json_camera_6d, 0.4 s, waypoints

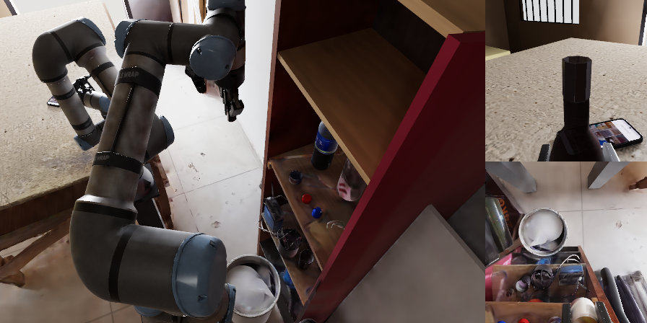R -32 -126 892, 0 60 80, -36 -75 56, 22. L -791 -310 1541, -82 -24 51, 52 -68 51, 43. Camera 1194, 0 -60 -80
{"right": {"position": [-0.032, -0.126, 0.892], "rotation": [-0.934, 0.286, -0.214, -0.357, -0.746, 0.562], "gripper": 0.022}, "left": {"position": [-0.791, -0.310, 1.541], "rotation": [-0.224, -0.692, -0.686, 0.523, -0.679, 0.515], "gripper": 0.043}}

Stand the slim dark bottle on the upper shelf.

{"right": {"position": [-0.032, -0.126, 0.892], "rotation": [-0.934, 0.286, -0.215, -0.358, -0.746, 0.561], "gripper": 0.000}, "left": {"position": [-0.791, -0.321, 1.525], "rotation": [-0.224, -0.692, -0.686, 0.523, -0.679, 0.515], "gripper": 0.004}}
